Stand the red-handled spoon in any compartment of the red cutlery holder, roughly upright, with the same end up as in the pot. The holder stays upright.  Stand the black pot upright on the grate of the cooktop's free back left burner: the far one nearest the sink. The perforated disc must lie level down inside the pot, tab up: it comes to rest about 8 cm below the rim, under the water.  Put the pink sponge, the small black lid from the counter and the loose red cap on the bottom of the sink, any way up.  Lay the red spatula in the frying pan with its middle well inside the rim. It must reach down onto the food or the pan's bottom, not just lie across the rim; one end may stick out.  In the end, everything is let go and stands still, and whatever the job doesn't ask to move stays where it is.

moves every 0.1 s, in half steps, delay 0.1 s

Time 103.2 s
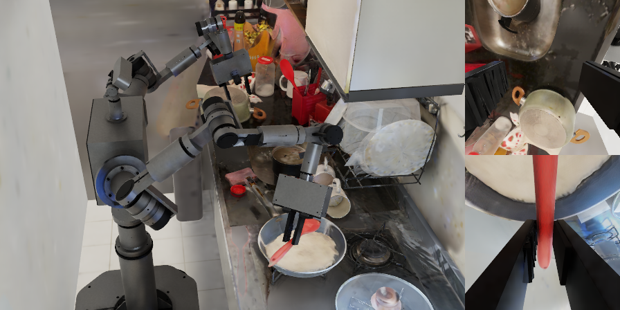C534 R541749521477582447585491448017e498669533 L506740712524597502409523466072e473696772

R500526500
R500528498
R500522498
R500520500
R500522500
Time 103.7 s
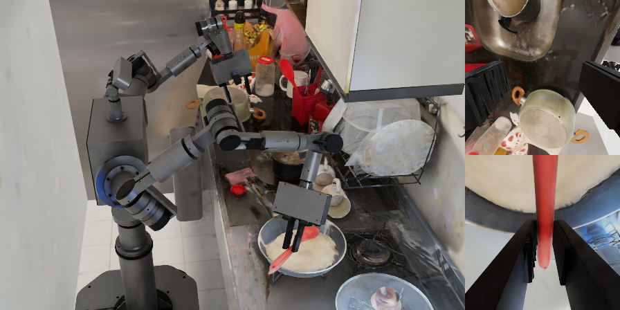C534 R541756521477582447585491448017e499671533 L506740712524597502409523466072e473696772

R500520500
R500518500
R500510500500500500524
R500502500500500500524
R500500500500502500509
